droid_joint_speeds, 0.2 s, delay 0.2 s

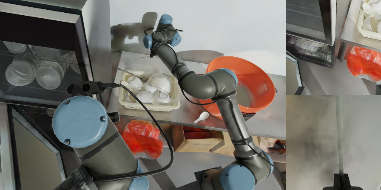R joints -75 -154 -28 -82 95 -80, 899 -173 97, 9 14 -99, 99 8 10, 6. L joints -62 -37 -113 -96 79 26, 262 232 430, 46 1 -89, 0 -100 -1, 88. Camera 5 184 932, 54 -21 -82, -21 -97 11

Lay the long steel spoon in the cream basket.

[0.00, 0.03, 0.08, -0.16, 0.06, -0.47, 1.00, 0.00, 0.00, 0.00, 0.00, 0.00, 0.00, 0.00]
